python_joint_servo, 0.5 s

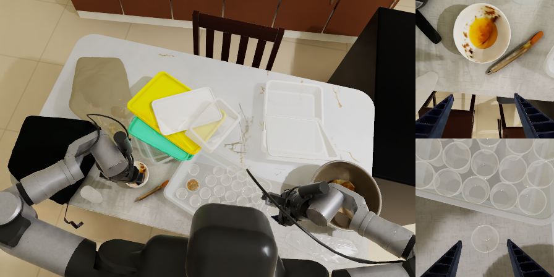R joints -46 -94 62 -132 -86 45 -121, 254 -221 88, 7 40 -91, 99 -17 0, 58. L joints -48 92 -45 -123 91 81 43, 281 316 152, 0 0 -100, -1 -100 0, 78. Camera 38 22 1218, 38 2 -92, 10 -99 2
right.servo_j([-0.795, -1.646, 1.082, -2.301, -1.500, 0.793, -2.116])
right.gripper.move(0.058)
left.servo_j([-0.844, 1.613, -0.780, -2.149, 1.587, 1.416, 0.753])
left.gripper.move(0.078)

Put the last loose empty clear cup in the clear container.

right.servo_j([-0.737, -1.531, 1.146, -2.205, -1.364, 0.746, -2.100])
right.gripper.move(0.050)
left.gripper.move(0.080)
